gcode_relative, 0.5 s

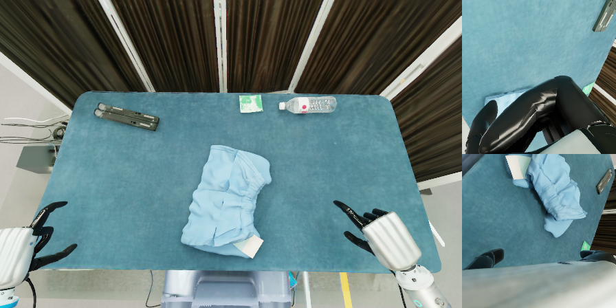R 307 -288 221, 32 56 -76, 64 46 61, 98, tips -22 71 138, -29 156 138, -33 76 90, -45 76 72, -61 78 61. L 275 373 244, 49 -38 -78, 86 7 51, 97, tips -2 70 138, 10 155 138, 18 75 89, 32 78 73, 50 79 67. Camera 272 -7 751, 36 1 -93, 2 -100 0

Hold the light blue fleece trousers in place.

T1 G91 G1 X-15.9 Y38.9 Z-30.3 A-8.7 B-1.4 C17.9 S91.9
T1 M100 (index) -0.2 -1.4 0.4
